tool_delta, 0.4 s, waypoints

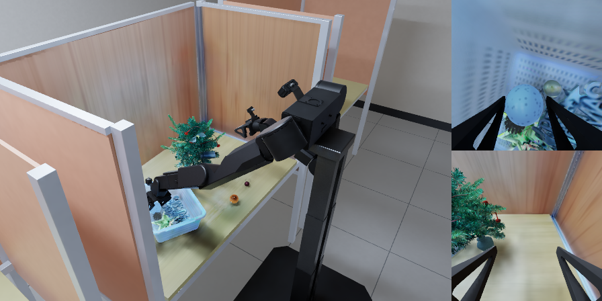R 86 911 1558, -75 36 56, 59 -3 81, 99. L -343 1158 1213, -31 95 3, 70 21 68, 67. Camera 1197, 0 56 83, 100 0 0

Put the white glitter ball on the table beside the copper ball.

R500500500500500500499 L500500500500500500481
